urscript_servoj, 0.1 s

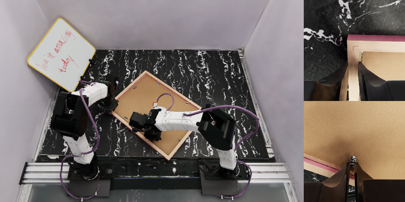R joints 68 112 76 -50 19 81, 164 24 26, 33 -7 -94, -23 -97 0, 8. L joints -14 102 61 -42 -18 -62, 310 251 23, 19 26 -95, 78 -63 -2, 15. Camera -189 33 957, 51 0 -86, 0 -100 0
servoj([1.1848, 1.9615, 1.3179, -0.8735, 0.3362, 1.4077]) # right
rq_move(232) # right
servoj([-0.2358, 1.7742, 1.0621, -0.7320, -0.3098, -1.0876]) # left
rq_move(211) # left

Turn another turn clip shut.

servoj([1.1838, 1.9404, 1.2726, -0.7805, 0.3177, 1.1965]) # right
rq_move(251) # right
servoj([-0.2354, 1.7642, 1.0505, -0.7148, -0.3375, -1.0735]) # left
rq_move(255) # left
